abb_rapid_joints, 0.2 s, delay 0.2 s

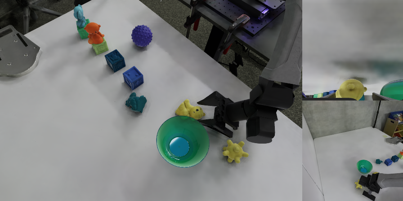R joints 36 161 117 -47 37 -88, 474 171 36, 35 -50 -80, 83 56 2, 69. Camera 756 258 627, -29 -34 -89, -75 66 -1
MoveAbsJ [35.7,160.7,117.2,-46.8,37.2,-87.6], vmax, fine, tool0;
g_MoveTo 68.8;

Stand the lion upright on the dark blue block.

MoveAbsJ [34.4,163.1,118.0,-44.7,37.2,-89.5], vmax, fine, tool0;
g_MoveTo 68.9;
